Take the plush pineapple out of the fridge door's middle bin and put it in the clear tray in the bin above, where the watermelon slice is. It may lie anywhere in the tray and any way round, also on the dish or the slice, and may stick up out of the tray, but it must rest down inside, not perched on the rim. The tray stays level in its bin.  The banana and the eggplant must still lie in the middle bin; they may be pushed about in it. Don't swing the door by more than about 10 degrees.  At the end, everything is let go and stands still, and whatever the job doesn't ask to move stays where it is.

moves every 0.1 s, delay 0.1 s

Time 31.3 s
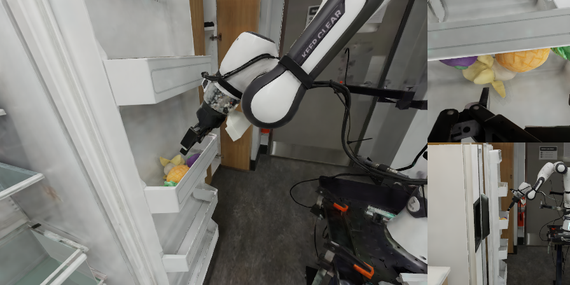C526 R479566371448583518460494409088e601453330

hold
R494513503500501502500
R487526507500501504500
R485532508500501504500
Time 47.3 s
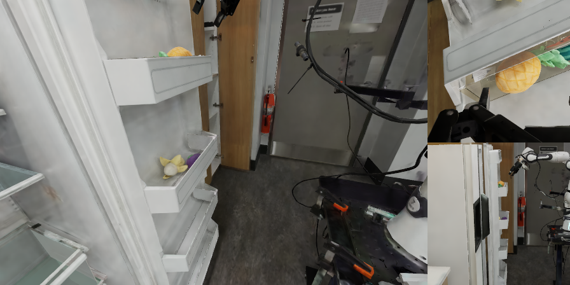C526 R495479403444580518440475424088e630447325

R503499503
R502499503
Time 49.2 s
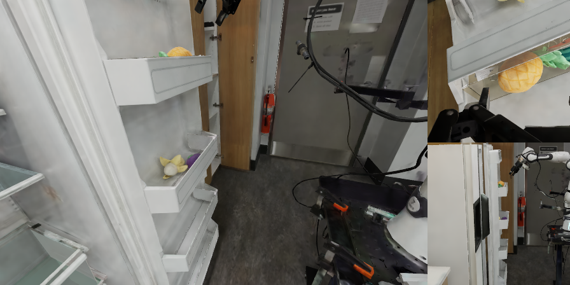C526 R496478403444581519440477423088e631447325

hold
hold
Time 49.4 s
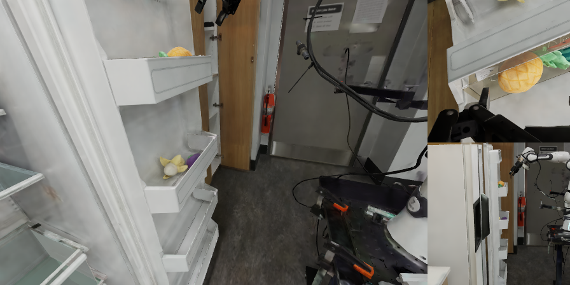C526 R496478403444581519440477423088e630447325

hold
hold
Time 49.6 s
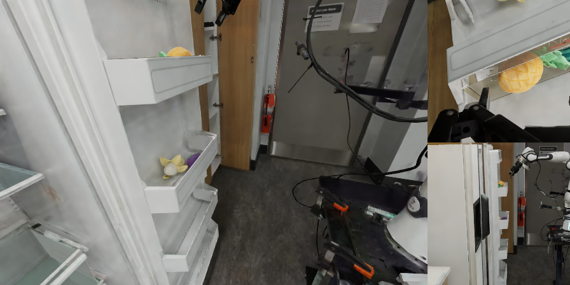C526 R496479403444581519440477423088e630447325

hold
hold
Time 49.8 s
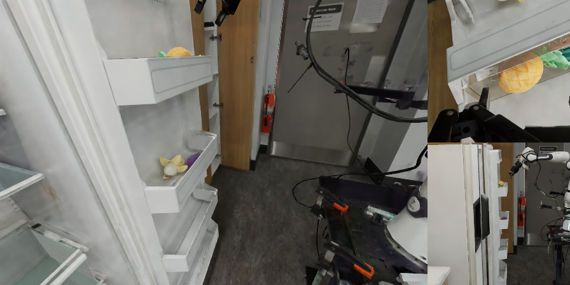C526 R496479403444581519440477423088e630447325

done
